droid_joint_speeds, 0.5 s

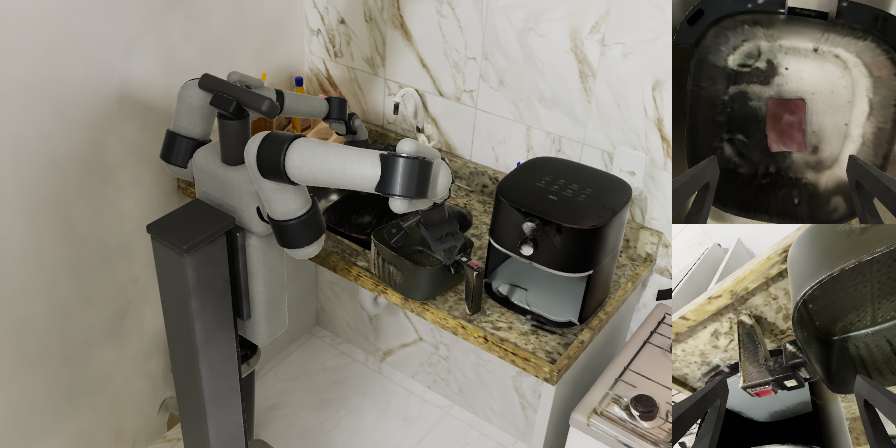R joints -103 78 -110 -119 -31 -17 -50, 318 -261 320, 25 -9 -96, 51 86 4, 83. L joints -63 26 -66 -65 16 29 -56, 557 113 223, 8 -30 -95, -98 -19 -2, 81. Camera -898 -983 1337, 63 53 -56, 64 -77 0

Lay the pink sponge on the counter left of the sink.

[-0.02, 0.01, -0.01, 0.14, -0.38, -0.36, 0.30, 0.03, 0.00, 0.00, 0.00, 0.00, 0.00, 0.00, 0.00, 0.09]
